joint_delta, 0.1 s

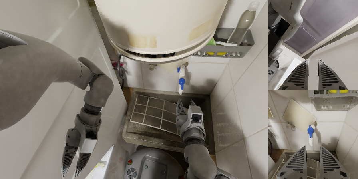R joints -77 -20 -12 -147 54 -63 -49, 547 -113 354, 88 13 -45, 13 -99 -4, 44. L joints -73 -17 -170 -115 -79 -60 -76, 136 250 442, -80 21 -56, -27 71 65, 34. Camera 196 -46 978, 50 27 -83, 28 -95 -14

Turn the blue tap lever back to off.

done
